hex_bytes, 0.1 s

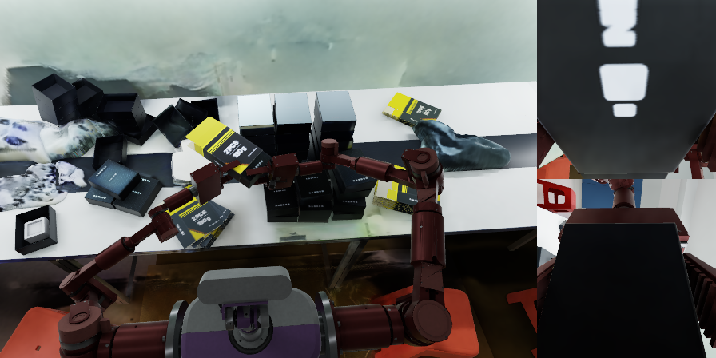R -69 889 627, -96 -9 -25, 12 -99 -8, 60. L -120 882 660, 80 4 60, 12 -99 -9, 58. Camera 1202, 0 82 57, 100 0 0

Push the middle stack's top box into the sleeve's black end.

7F38098068087F87F94378068047FE800800800668
